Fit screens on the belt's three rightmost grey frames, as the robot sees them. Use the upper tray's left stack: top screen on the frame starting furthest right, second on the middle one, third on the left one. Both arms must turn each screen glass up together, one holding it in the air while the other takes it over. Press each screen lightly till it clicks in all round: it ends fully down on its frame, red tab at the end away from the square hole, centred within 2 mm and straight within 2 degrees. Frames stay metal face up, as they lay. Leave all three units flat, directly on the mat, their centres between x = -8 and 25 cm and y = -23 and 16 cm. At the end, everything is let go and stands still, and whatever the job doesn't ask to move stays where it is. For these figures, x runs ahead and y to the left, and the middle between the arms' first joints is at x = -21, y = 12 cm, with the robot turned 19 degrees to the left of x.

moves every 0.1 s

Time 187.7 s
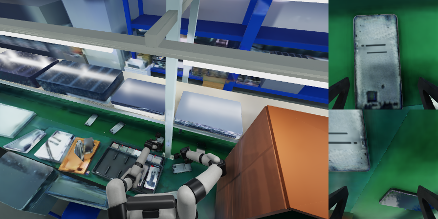C548 R551806383528596504486500599088e569699325 L484808418522585548592498461088e442755322

L499499511501496500500
L501499510501497500500
L500501507
L499500507500498500500e511501500
L499499508e512501499
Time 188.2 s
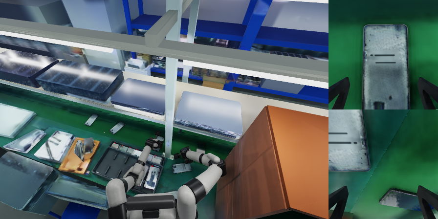C548 R551806383528596504486500599088e569699325 L483807423519584551593501465088e445753324

L503501504500498498500
L503504501
L499503501
hold
hold
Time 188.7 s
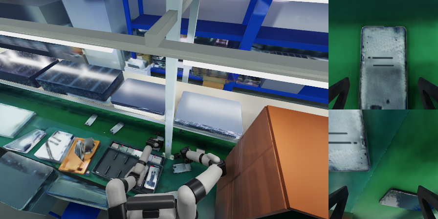C548 R551806383528596504486500599088e569699325 L484809423519585550594499465088e448753324

hold
hold
hold
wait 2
L500501501
L501504502
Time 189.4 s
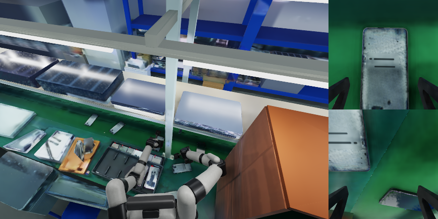C548 R551806383528596504486500599088e569699325 L484809424519584550594499466088e448753324

L501507501
L501505500
L501502502
L502503503500501501500
L502505502
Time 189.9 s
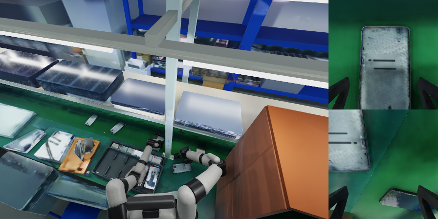C548 R551806383528596504486500599088e569699325 L484811425518585550594500466088e449752325

L502503501
L502503501
L501504502
L501505502
L501503501
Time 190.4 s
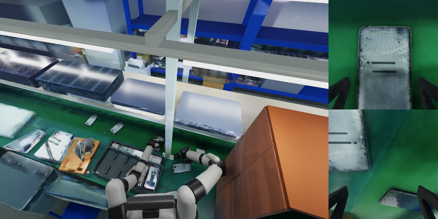C548 R551806383528596504486500599088e569699325 L484813426518585550594500466088e450751326

L501503500
L501505500
L500505499
L500504499
L501504500
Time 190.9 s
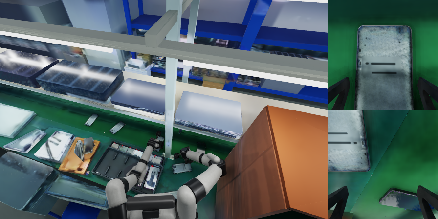C548 R551806383528596504486500599088e569699325 L484815426518585550594500466088e450750327

L500506500
L500505500
L500503500
L501502500
hold
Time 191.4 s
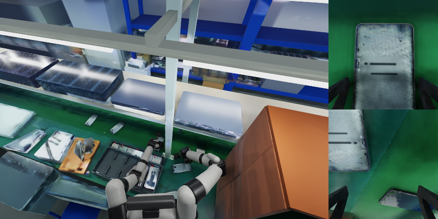C548 R551806383528596504486500599088e569699325 L484817426518585550594500466088e451750327

hold
hold
hold
L500501499499501500474
L500501499499501500474
L499500500500500500486
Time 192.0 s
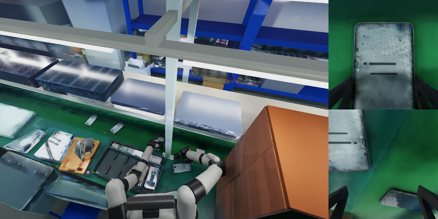C548 R551806383528596504486500599088e569699325 L485817426519585549594499465076e450750327

L499501499500500500487
L499501500500500500487
L501500500500500500487
L500495500
L500490500
L501480501
L500475500
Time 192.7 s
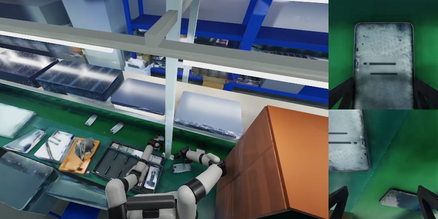C548 R551806383528596504486500599088e569699325 L485813426520585549594499465076e450750327

L499468500
L500465500
L500478501
L500492501
hold
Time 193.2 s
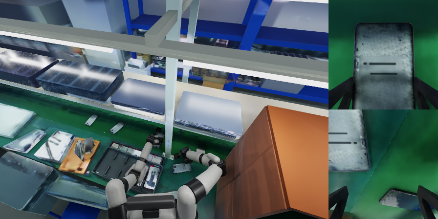C548 R551806383528596504486500599088e569699325 L485801426520584550594499465076e449750327

hold
hold
hold
hold
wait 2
L492498488499506500490
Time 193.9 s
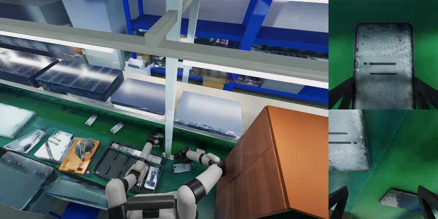C548 R551806383528596504486500599088e569699325 L485800425520584550593499463076e447750326

L484495476498512500490
L475497473498512500490
L474499471498512501490
L479498468498513501490
L482496470498513500490
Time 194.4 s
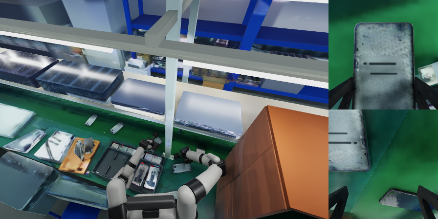C548 R551806383528596504486500599088e569699325 L478797410532585541582497442076e427753319

L484496470498512500490
L486495467498513501490
L490494468498513500490
L493496468498511500490
L497493468500509500490
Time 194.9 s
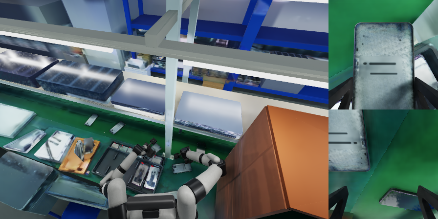C548 R551806383528596504486500599088e569699325 L474794393539586531568496427076e410749312

L503492465501509500490
L503498474500506500490e484492492
L505499477499505500490e487491495
L509495477501507500490
L515491471502509499490
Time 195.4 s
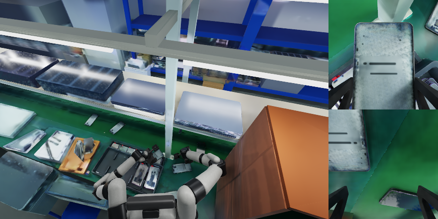C548 R551806383528596504486500599088e569699325 L478792379543586526559495419076e404747307

L511494480501506499490
L512496482501505500490
L517497478501507500490
L524495472501509499490e498491505
L514496485501505500490e497489507
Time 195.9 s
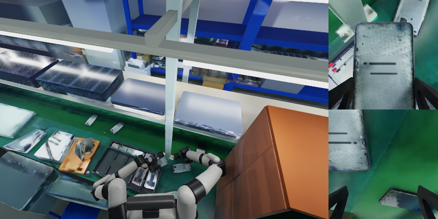C548 R551806383528596504486500599088e569699325 L489790364548586519546494411076e402745307

L514496489502505500490
L519497486503507500490
L527500476501509499490
L521496486502506498490
L521497490503505498490e507495510
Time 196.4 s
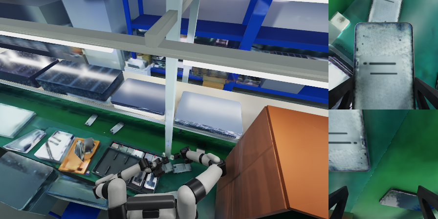C548 R551806383528596504486500599088e569699325 L498791355550586515535496407076e405744309

L525501487503506499490e510496512
L530505481501508500490
L521502491502505500490
L521505493502504500490
L524510492503504500490
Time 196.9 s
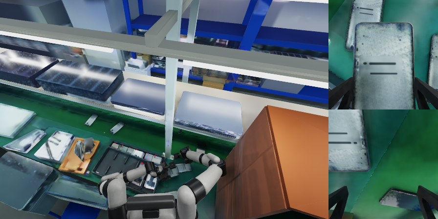C548 R551806383528596504486500599088e569699325 L510793347551585511525498403076e410745313

L531513484502505500490
L523508491502503499490
L523510495502504499490e516503507
L526517495503505500490e520503508
L529520493503505500490
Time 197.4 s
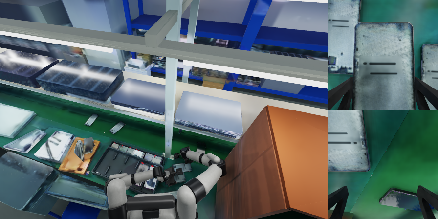C548 R551806383528596504486500599088e569699325 L522801341551586509517500401076e419748316

L523510496502503499490
L514517499
L510528500501501499490
L506527498
L504518499
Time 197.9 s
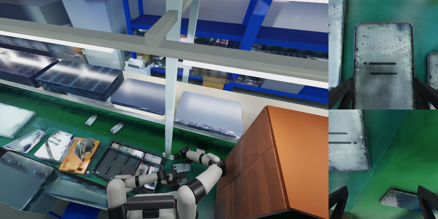C548 R551806383528596504486500599088e569699325 L527812340551585509515501401076e425751315

L505513502
L503512502
L501510500
L503504500
L502502501
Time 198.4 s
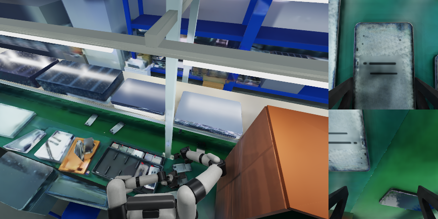C548 R551806383528596504486500599088e569699325 L527816340552585509515502401076e426752315

L503501501500501500514
L502502501500501500514
L502501501501501500511
hold
hold
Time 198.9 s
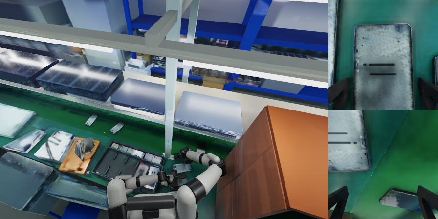C548 R551806383528596504486500599088e569699325 L528816340552585509514502401088e426752315

hold
hold
L500495501
L500490500
L500480500
L500473500
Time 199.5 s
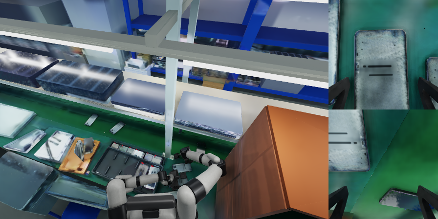C548 R551806383528596504486500599088e569699325 L529811339552585508513502401088e426752316

L500482503
L499493505
L497499502
L498500502
L497500502
L498499502
L498500502
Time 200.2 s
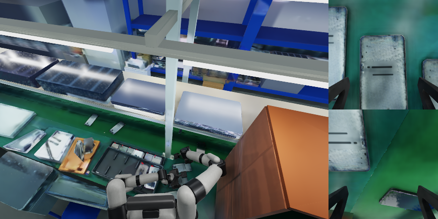C548 R551806383528596504486500599088e569699325 L529808340553585509513502401088e425750317

hold
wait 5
L491493501501507502500
L482487502503515504500
L477485505505519504500
L477486506505519504500
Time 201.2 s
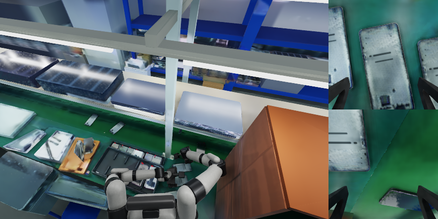C548 R551806383528596504486500599088e569699325 L522803340550587502493506400088e420738323

L476487506505518505500
L477487505505518505500
L476488503505519505500
L474489504505519505500
L473490504505519505500
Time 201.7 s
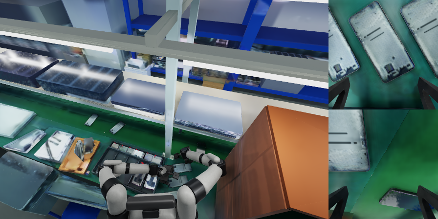C548 R551806383528596504486500599088e569699325 L510797341542591494461512409088e412717328

L473491504505518505500
L473492503505518505500
L473493503504519505500
L472495503504519505500e487478491
L470496505505518505500e487481490
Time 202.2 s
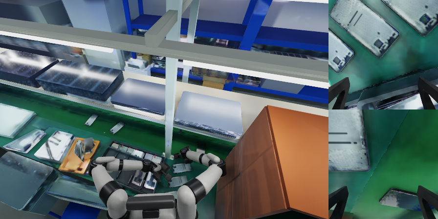C548 R551806383528596504486500599088e569699325 L497793342532594489432515428088e407702325

L469498504504517505500
L470498503505518505500
L469500505505518505500
L466502505504518505500
L467503506505518505500
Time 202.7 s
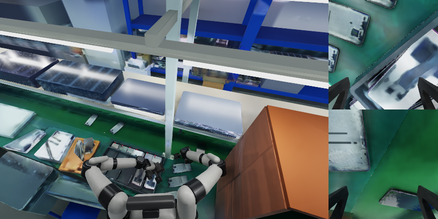C548 R551806383528596504486500599088e569699325 L484791343523597488412515456088e403693321

L467504504505518505500
L467505503504518505500e492495492
L467506505505517505500e492497492
L468507506505517505500
L469507504504518505500
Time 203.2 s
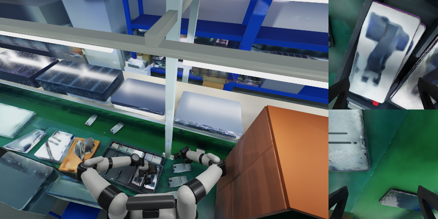C548 R551806383528596504486500599088e569699325 L470793344512599491401511488088e400690317

L469507503504517505500
L469509503505517505500
L471509503504516504500
L475508502503514504500e494503496
L479506502503511503500e494504496
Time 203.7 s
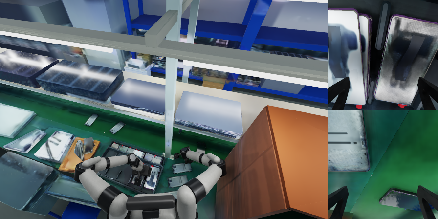C548 R551806383528596504486500599088e569699325 L457795346504600497402505517088e399688315

L488505500501506502500
L491504498500505502500
L490505499501506502500
L489505499501506502500
L489505498500505502500
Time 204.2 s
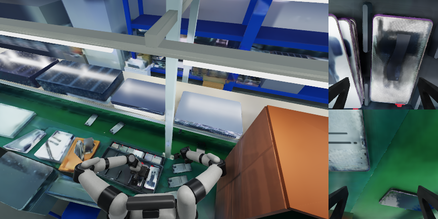C548 R551806383528596504486500599088e569699325 L454796346503600499404503527088e398688314

L489505499500504502500
L489505500500504502500
L489505499500504502500
L489504499501504502500
L491504498500502502500
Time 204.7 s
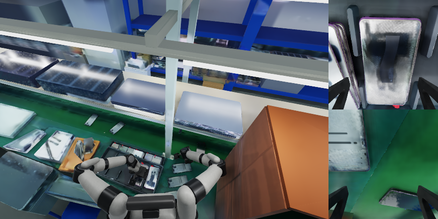C548 R551806383528596504486500599088e569699325 L451798346502600500405501533088e398688314

L494503498
L496502498
L496502498
L496502499
L497502499
L497501500
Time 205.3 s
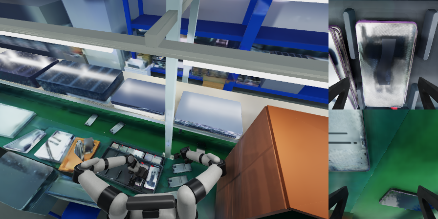C548 R551806383528596504486500599088e569699325 L450798346501600499406501533088e398688314

hold
hold
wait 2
L500503500
L500505500500501500500
L500506500
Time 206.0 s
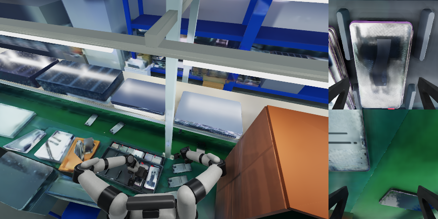C548 R551806383528596504486500599088e569699325 L448799347499600500406499533088e398688314

L502505499
L503505499500501499500
L502506500
L502507499500501500500
L502505499
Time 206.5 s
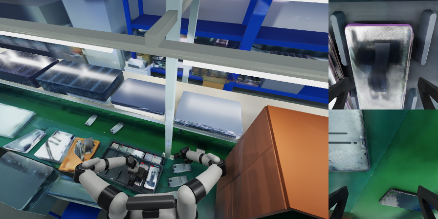C548 R551806383528596504486500599089e569699325 L448801346499600500406499535088e398690315

L503505499
L502506500
L502507500
L502505500
L502505500
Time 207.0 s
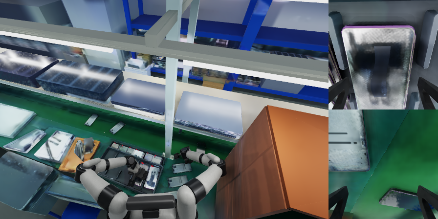C548 R551806383528596504486500599089e569699325 L448803346499600500406499535088e399691316

L503505500
L503504500
L503502499
L502501500
L502501500
L503501500
L502501500
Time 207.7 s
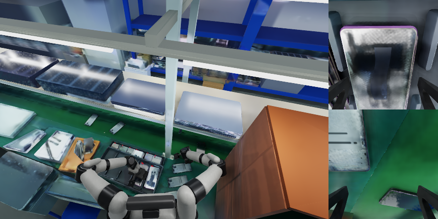C548 R551806383528596504486500599089e569699325 L448804346499600500406499535088e399692316

hold
hold
hold
L501500500500500500474
L501500500500500500474
L500500500500500500486
